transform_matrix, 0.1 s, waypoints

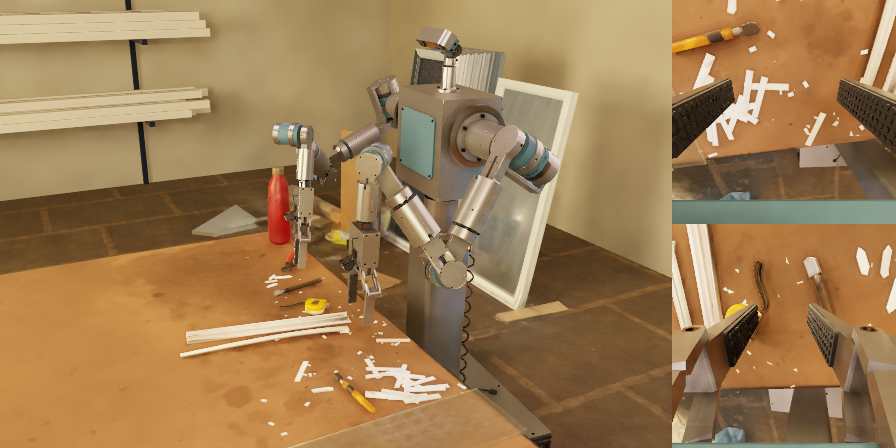R 445 2 108, 14 19 -97, -8 -98 -20, 48. L 421 393 134, 4 -3 -100, -1 -100 3, 92. Camera 947 1676 859, -32 -88 -34, -94 34 0
right matrix: 0.987 -0.084 0.137 0.445 -0.109 -0.977 0.186 0.002 0.118 -0.198 -0.973 0.108; gripper: 0.048
left matrix: 0.999 -0.012 0.036 0.421 -0.011 -0.999 -0.033 0.393 0.036 0.032 -0.999 0.134; gripper: 0.092

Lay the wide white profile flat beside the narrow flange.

done
